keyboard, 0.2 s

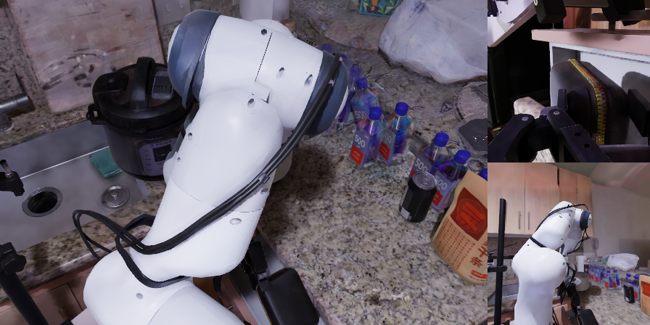R 36 896 496, 35 57 -74, -26 82 51, 54. Camera 921, 0 72 69, 100 0 0

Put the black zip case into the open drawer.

> f17 w1 i1 x40
